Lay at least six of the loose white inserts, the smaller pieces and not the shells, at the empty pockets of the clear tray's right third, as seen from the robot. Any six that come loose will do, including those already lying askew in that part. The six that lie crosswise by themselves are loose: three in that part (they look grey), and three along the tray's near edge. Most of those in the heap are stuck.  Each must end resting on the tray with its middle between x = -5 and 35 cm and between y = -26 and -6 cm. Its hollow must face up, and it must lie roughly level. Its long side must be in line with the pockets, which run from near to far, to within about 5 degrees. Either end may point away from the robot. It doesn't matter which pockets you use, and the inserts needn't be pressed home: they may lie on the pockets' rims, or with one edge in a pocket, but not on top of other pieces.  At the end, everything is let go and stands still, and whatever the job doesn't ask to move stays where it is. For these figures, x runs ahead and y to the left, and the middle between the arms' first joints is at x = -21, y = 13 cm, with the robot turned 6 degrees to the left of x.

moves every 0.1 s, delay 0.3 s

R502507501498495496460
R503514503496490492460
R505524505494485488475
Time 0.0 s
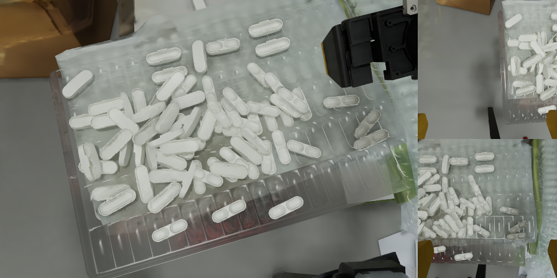C572 R545599313486588546595499530093 L429604275486591538596502529093

R506532506493482486495
R509537507493480485500
R510537510495479485500
R511539513496477485500
R511541516496477485500
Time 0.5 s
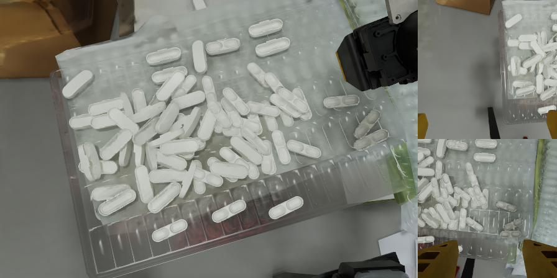C572 R546607313489592538590493543050 L429604275486591538596502529093

R509529514499483489500
R510529514499483490500
R512531514498481490500
R511528512498484491500
R511533513496483491500
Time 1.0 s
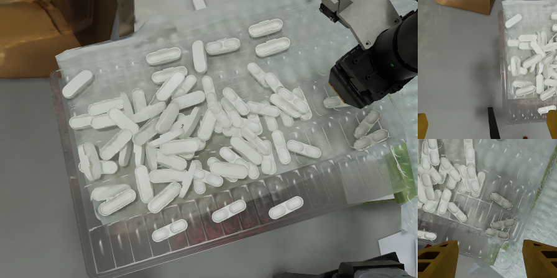C572 R547623314495596527575486565050 L429604275486591538596502529093

R511535513496481491500
R510530511497484492500
R511534511495483491500
R511536511495481491500
R510530509496484493500
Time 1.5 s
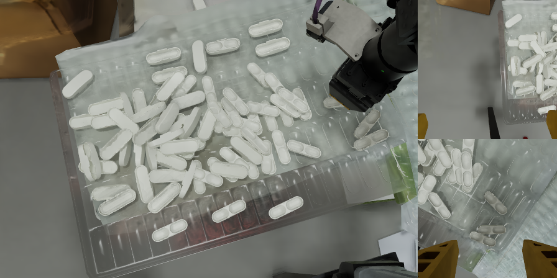C572 R550636317499598521558484580050 L429604275486591538596502529093

R511533508494482492500
R511534510494480492500
R512539510492477491500
R512542507490476491500
R511538506490477492500
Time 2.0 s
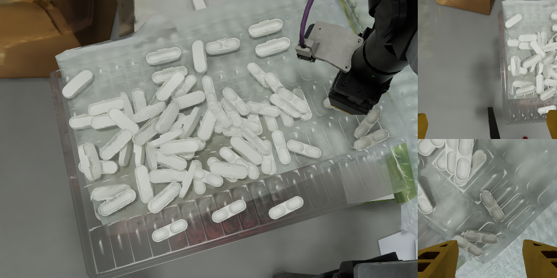C572 R552648320504599515539485591050 L429604275486591538596502529093

R510532504491479493500
R509528502492482494500
R508523500492484495500
R506521498492486496500
R505519496492488497500
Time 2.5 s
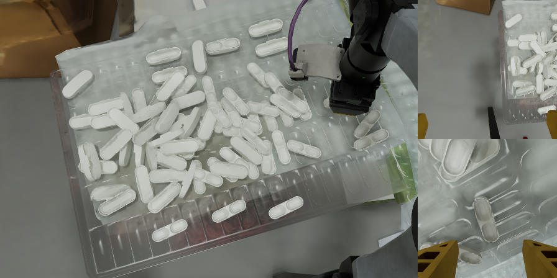C572 R555662322510599506513493599050 L429604275486591538596502529093

R504516496493490497500
R504513496493491497500
R503513495494492497500
R502513495494493498500
R502512496495495498500
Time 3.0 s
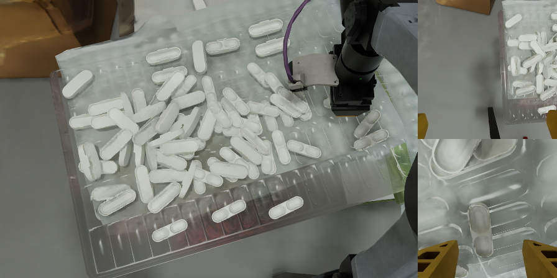C572 R556669323513599502498498600050 L429604275486591538596502529093

R502510494495496499500
R502508494496497499500
R502506493496498499500
R501506493496499499500
R501506492496499499500
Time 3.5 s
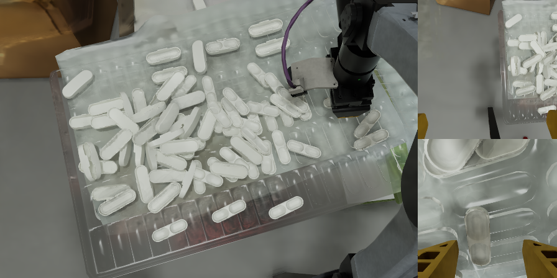C572 R557671323514599501493500600050 L429604275486591538596502529093

R501506492495499499500
R501505492496499499500
R501504493496499500500
R501502494
R500501496
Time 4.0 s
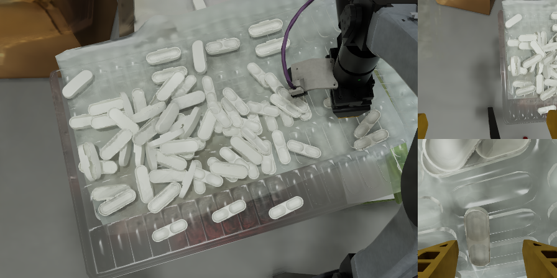C572 R557672323515599500492501600050 L429604275486591538596502529093

R499500496
R499500496
R500499496
R500499497
R499499498
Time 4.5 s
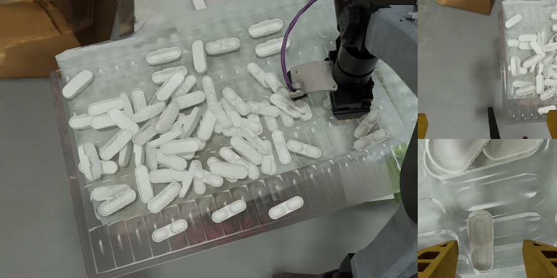C572 R557673322515599499491503600050 L429604275486591538596502529093

hold
hold
hold
hold
hold
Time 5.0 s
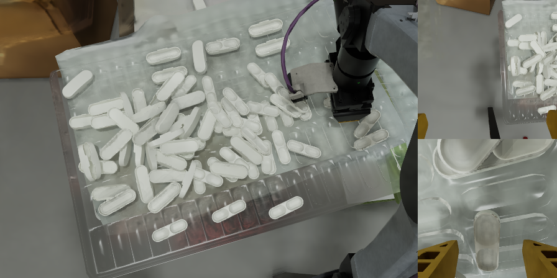C572 R557673321515599497491504599050 L429604275486591538596502529093

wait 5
R501499502501501500465
R501499501501501500465
R500499501501500500482
hold
hold
hold
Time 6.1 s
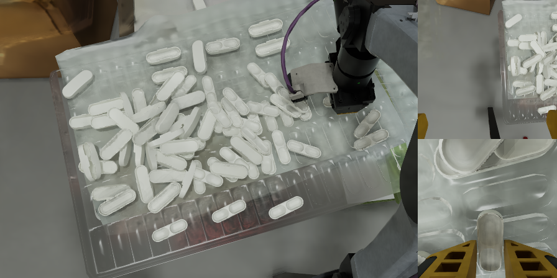C572 R557673321515599497491505599018 L429604275486591538596502529093

R500491501501504500500
R500482501502507500500
R498476505503515500500
R496474507504521500500
R497479505507542499500
R498487500508559500500
R498493496509573500500
R497494497511580500500
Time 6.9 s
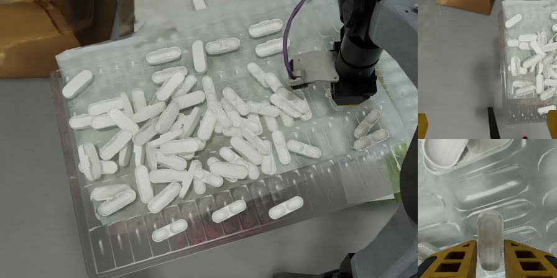C572 R557668324515599498505501600018 L429604275486591538596502529093

R495497504510568500500
R493500510509554500500
R493500510506534500500
R494507507504525500500
R495511503503520500500
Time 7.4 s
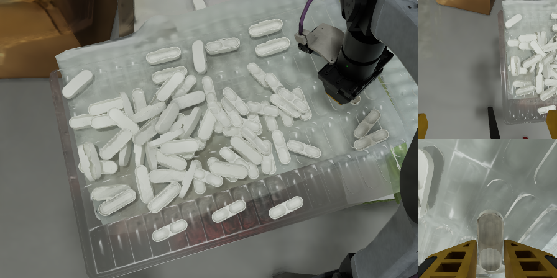C572 R558666327514599497574492566018 L429604275486591538596502529093

R496512504503517500500
R496514504503515500500
R497514505503511500500
R497515505503509500500
R497515504503507500500
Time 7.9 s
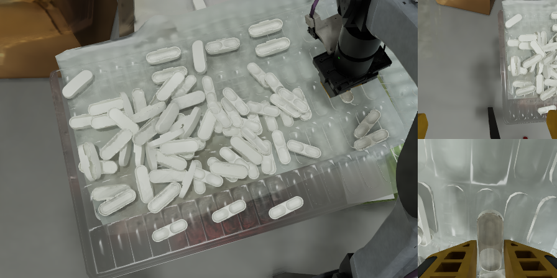C572 R557667329513599497590489541018 L429604275486591538596502529093

R497516504502506500500
R497513504502504500500
R497511505502503500500
R497509504
R497508504
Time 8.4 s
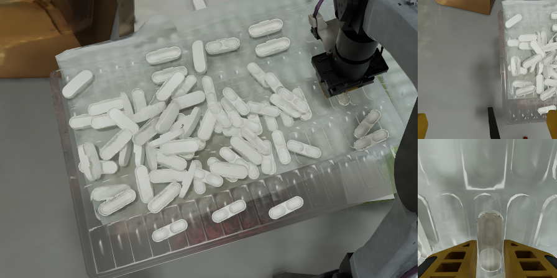C572 R558670329513599496594489533018 L429604275486591538596502529093

R497508504
R497508503
R497507503
R498505502
R499502502
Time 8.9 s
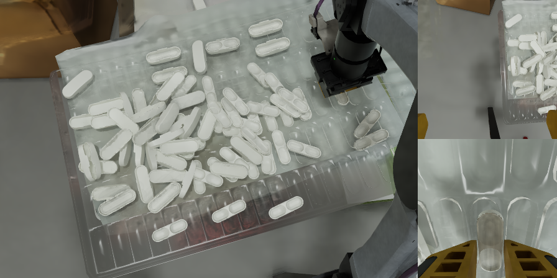C572 R557671330513599496594489531018 L429604275486591538596502529093

hold
hold
hold
hold
R500499499500499500514
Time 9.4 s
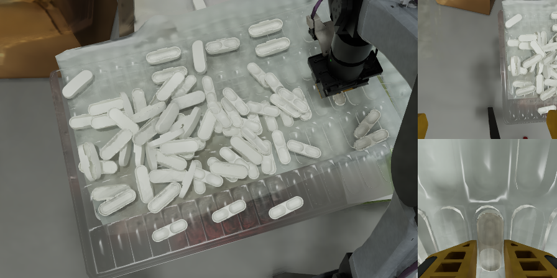C572 R557672330513599497595488530018 L429604275486591538596502529093

R500498499500499500514
R500491500500499500508
R500483500
R507477488500496500540
R513472477500495500540
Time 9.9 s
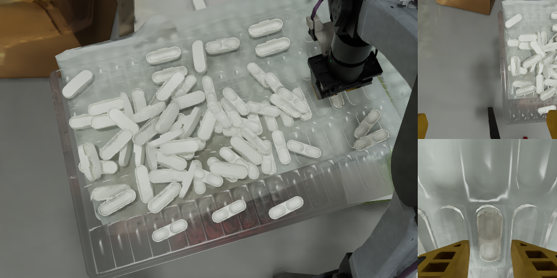C572 R557673330513599497595488530031 L429604275486591538596502529093

R519471465500494499534
R524474457499494499514
R525480457498494499507
R524488460498494499500
R521492465498493499500
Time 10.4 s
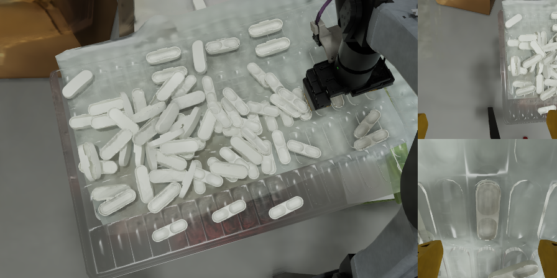C572 R559669325513599499593488533080 L429604275486591538596502529093

R518494471499494499500
R516494479501494498500
R512492489503495498500
R510495495504495498500
R509497499504496498500
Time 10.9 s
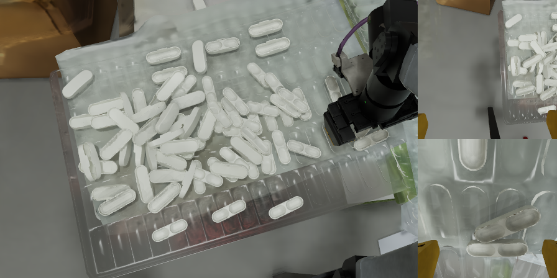C572 R566668310513599494592490538083 L429604275486591538596502529093

R509500499504496498500
R509499500504496498500
R509498501504497498500
R508497503504497498500
R508498504504498498500
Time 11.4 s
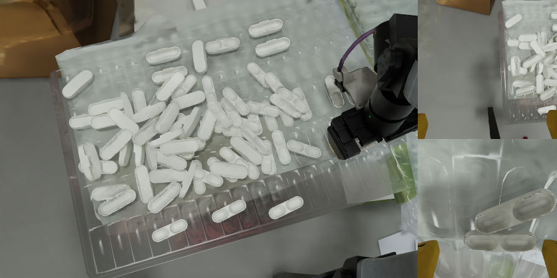C572 R567670305513599494590491542083 L429604275486591538596502529093

R507499504504498498500
R507498503504499498500
R507496503503499498500
R507494503503499498500
R507494502503499498500
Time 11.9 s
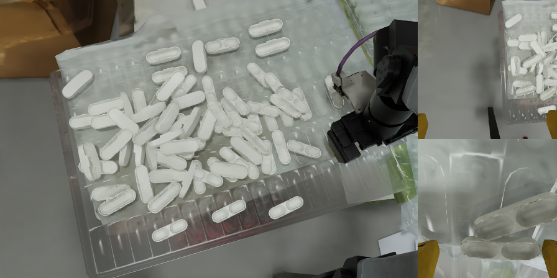C572 R567672305513599495589490544083 L429604275486591538596502529093

R507494502503499498500
R507494502503499498500
R506495502502499498500
R504495502
R502496501
R501497501
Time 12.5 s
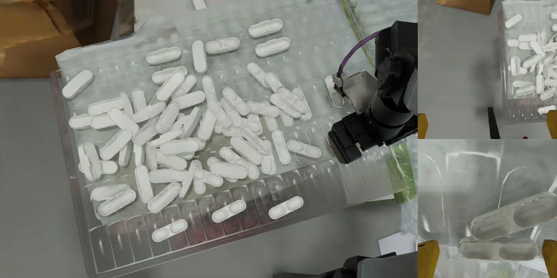C572 R568672305514599496589489544083 L429604275486591538596502529093

R500498501
hold
hold
hold
R500500500500501500474
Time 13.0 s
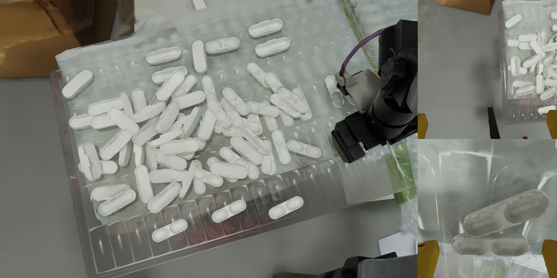C572 R569671306515599498589488545083 L429604275486591538596502529093

R500500500500501500474
R500500500500501500486
hold
hold
hold
R500491500499497500507
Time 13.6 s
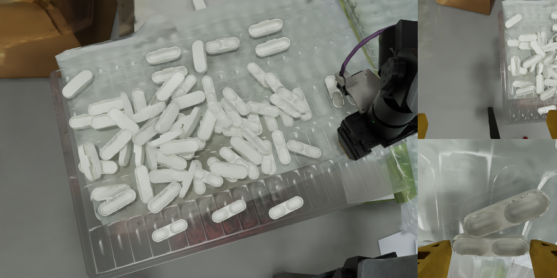C572 R569671306515599498589488545062 L429604275486591538596502529093

R500482500499494500500
R492477502498486501500
R484476502496479501500
R484484498491461501500
R487492494487444500500
R493497492485432500500
R496497493485425500500
R484497497487435501500
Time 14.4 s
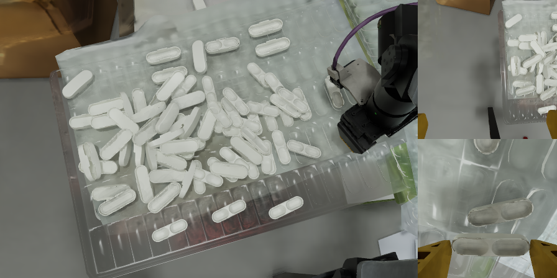C572 R567665308516599501576488563062 L429604275486591538596502529093

R472498500489447501500
R474498500492465501500
R475503499493473502500
R479508497493479502500
R478512497493480502500
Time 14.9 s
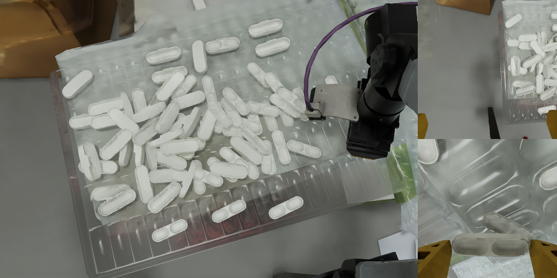C572 R561665306516599501515497599062 L429604275486591538596502529093

R482512497493485501500
R488516497493485501500
R491517497493486502500
R492518498494485502500
R491519497494485502500
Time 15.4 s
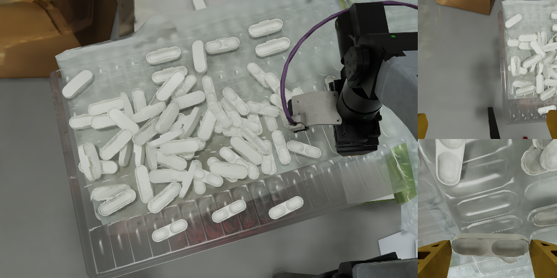C572 R555665306516599501492500600062 L429604275486591538596502529093

R491519496495487502500
R492519495495489502500
R493519495495490502500
R493519495495492502500
R493517495495493502500
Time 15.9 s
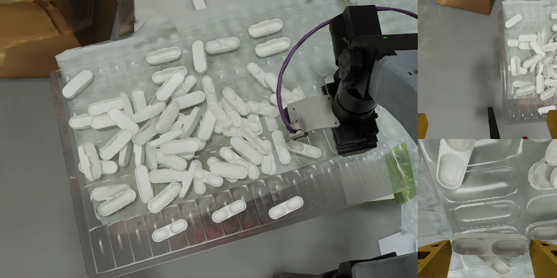C572 R555668306517599501480502598062 L429604275486591538596502529093

R493514495495495502500
R493512495495495502500
R493512494495496502500
R493512494495496502500
R493511494496496502500
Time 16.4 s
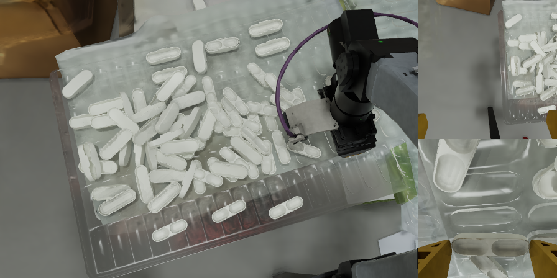C572 R555670306517599502475503597062 L429604275486591538596502529093

R494510494496497502500
R496506495497498502500
R497503498
R498501499
hold
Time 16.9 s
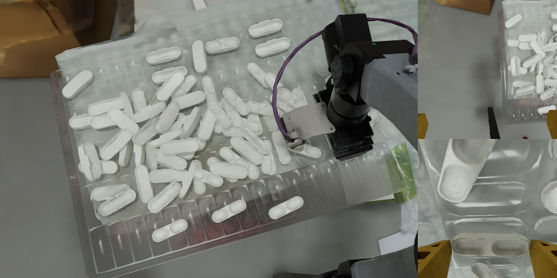C572 R554672305516599499472506596062 L429604275486591538596502529093

hold
hold
hold
R499500499
R499500498500498500500
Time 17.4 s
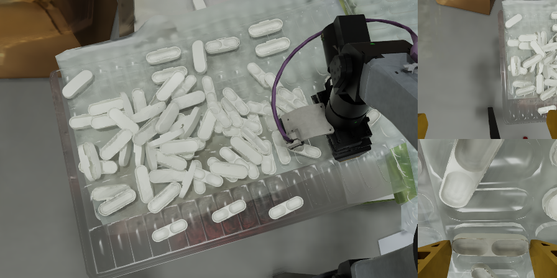C572 R553673305515599498471506596062 L429604275486591538596502529093

hold
hold
hold
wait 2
R500498501501500500514
R500498501501500500514
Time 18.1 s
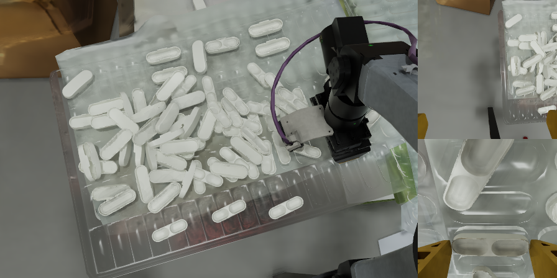C572 R553673304515599497470507595062 L429604275486591538596502529093

R500490501501503500509
R500482501502506500500
R502476502503514500466
R504471502504521499465
R504475501506542499481
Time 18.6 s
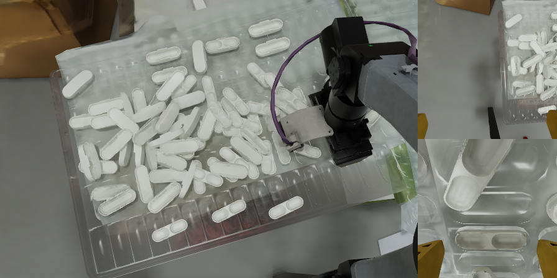C572 R553673304515599497470507595075 L429604275486591538596502529093

R504482498507561500500
R504488496508575500500
R504489497509583500500
R503489499511586500500
R503490500512588500500
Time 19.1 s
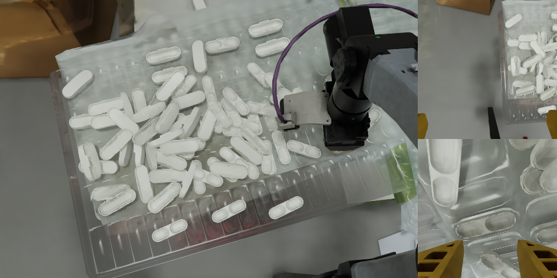C572 R552669306514599499506500600041 L429604275486591538596502529093

R507488501510574499500
R510486502508559499500
R514485503506546499500
R517486504506540499500
R519488504505536499500
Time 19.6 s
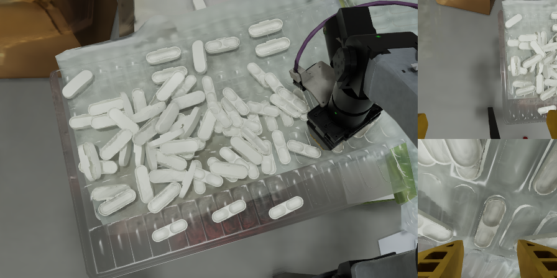C572 R553668309513599498583490556041 L429604275486591538596502529093

R519489504505534498500
R520489505505533498500
R520489506505533498500
R520490506504533498500
R520491506504533498500
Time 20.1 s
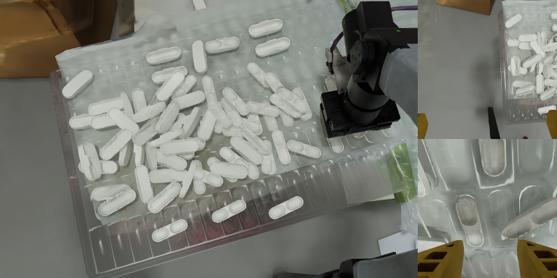C572 R559666311512599498598488515041 L429604275486591538596502529093

R519493504503532498500
R518495502503532499500
R517500502502532499500
R516504502502533498500
R513508503502530498500
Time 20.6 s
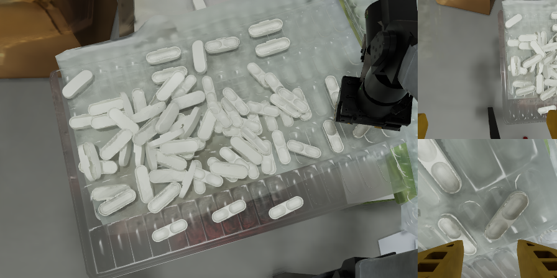C572 R566664313512599501597488479041 L429604275486591538596502529093

R510508504503526498500
R509508505504522498500
R509510505504520498500
R509510503502515498500
R509511503501513498500
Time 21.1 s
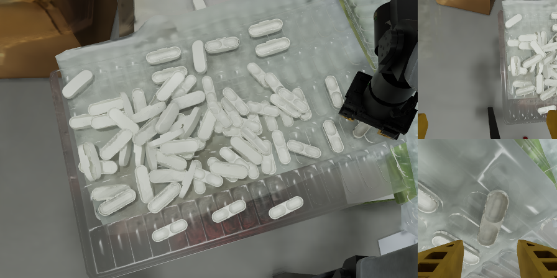C572 R570666313512599499586489451041 L429604275486591538596502529093

R508511503501511498500
R508511502501510498500
R508509501501508498500
R508506502501506498500
R508504502501505498500
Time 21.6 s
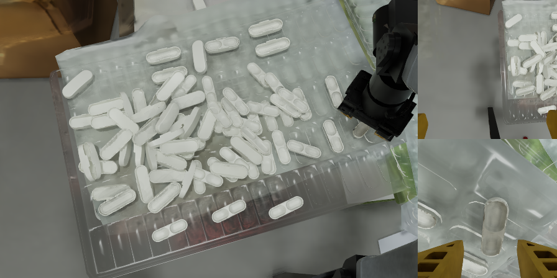C572 R570669313512599499580490440041 L429604275486591538596502529093

R508503502500505498500
R508503501500505498500
R508503501500505498500
R507502501500504498500
R505501501500503498500
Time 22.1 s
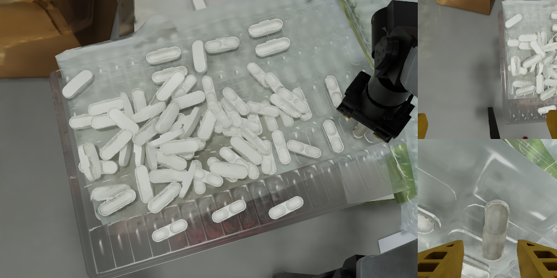C572 R570670313512599500578490439041 L429604275486591538596502529093

R504500501
R503500501
R503499501
R502499501
hold
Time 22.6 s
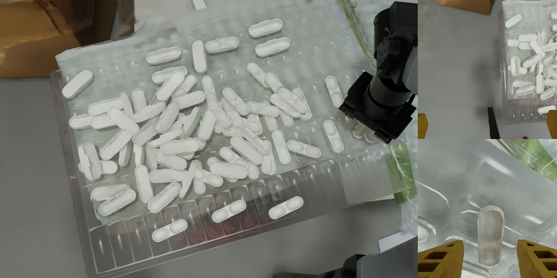C572 R572671313512599499576490436041 L429604275486591538596502529093

hold
hold
hold
R500499501500499500474
R500499501500499500474
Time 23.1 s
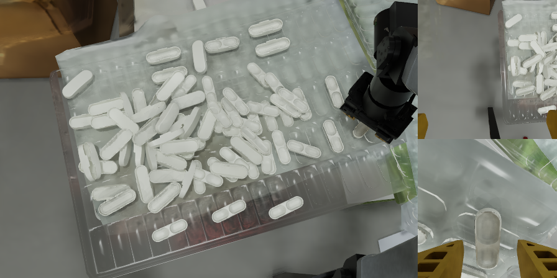C572 R572671313514599499575489435041 L429604275486591538596502529093

R500499501500499500486
hold
hold
hold
R500490501500497500506
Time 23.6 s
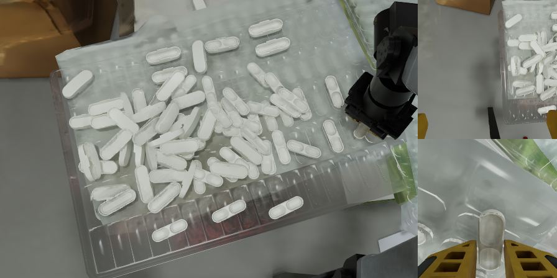C572 R572671313514599499575489435019 L429604275486591538596502529093

R500482500499494500500
R499477498497486500500
R499475493495480500500
R498479489493476500500
R498482489493474500500
R499485490494473500500
R499487491495472500500
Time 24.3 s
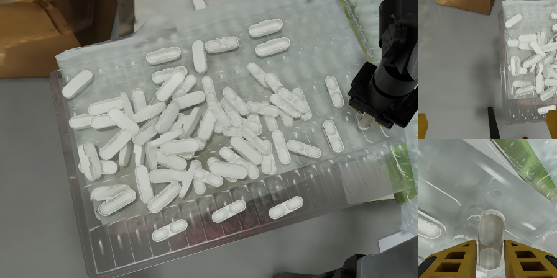C572 R572666317514599501582489445018 L429604275486591538596502529093

R499489492495471500500
R499489493496471500500
R499489493496471500500
R499490493496471500500
R499494493496471500500
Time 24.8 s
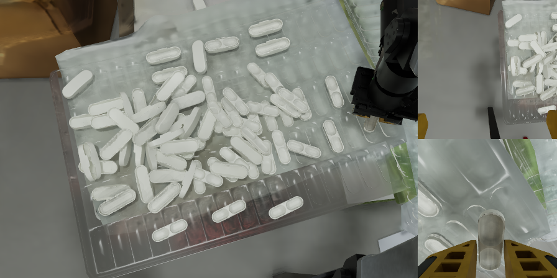C572 R571665316514599498595486474018 L429604275486591538596502529093

R499498494496472500500
R499502494496475500500
R499506494497478500500
R499509494497482501500
R498510494498484501500
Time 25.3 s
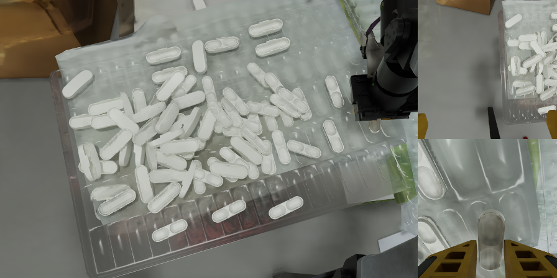C572 R570665316515599498599485507018 L429604275486591538596502529093

R498508496499489501500
R498510496499491501500
R498511496499493501500
R498512495499495501500
R498510495499496501500
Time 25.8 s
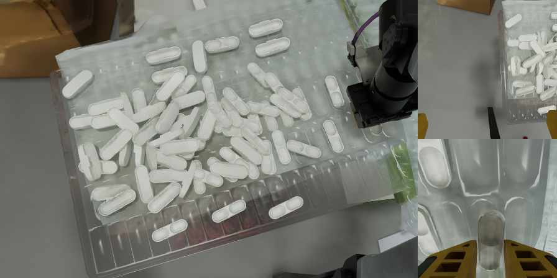C572 R570667315515599498596486526018 L429604275486591538596502529093

R498508495
R498507495
R497507494
R497507493
R498505495
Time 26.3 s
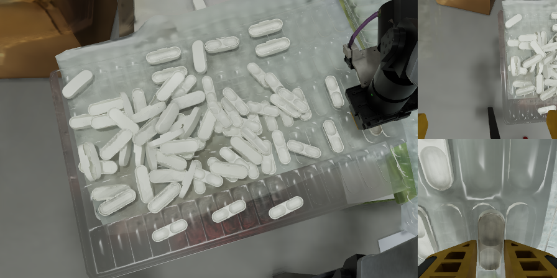C572 R570668315516599499594486530018 L429604275486591538596502529093

R498502498
hold
hold
hold
hold
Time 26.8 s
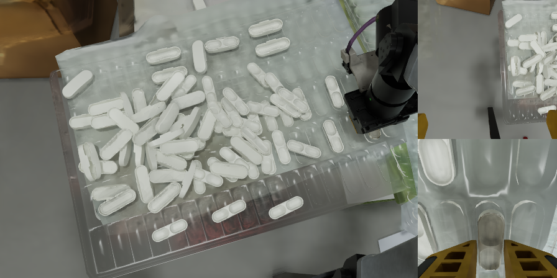C572 R570670314515599498594486532018 L429604275486591538596502529093

R499500500500500501514
R499499500500500500514
R499492500499497501509
R499484500499494501500
R490478496498486501505
R480472491497479502505
